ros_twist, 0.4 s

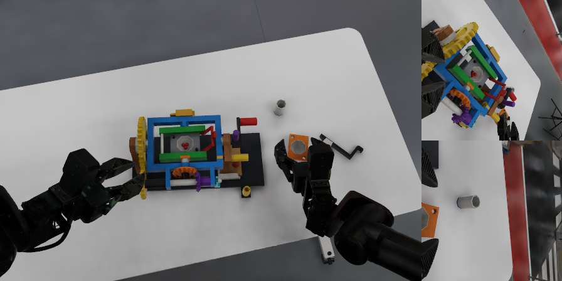R 510 -319 72, 86 -11 -49, -13 -99 0, 70. L 447 78 228, 45 -62 -64, -81 -59 0, 27. Camera 149 -28 1099, 36 -7 -93, -18 -98 0

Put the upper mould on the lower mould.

right_twist: {linear: {x: -0.053, y: -0.004, z: -0.006}, angular: {x: -0.01, y: 0.01, z: -0.30}}
right_gripper: {position: 0.070}
left_twist: {linear: {x: 0.000, y: 0.000, z: 0.000}, angular: {x: 0.00, y: 0.00, z: 0.00}}
left_gripper: {position: 0.028}
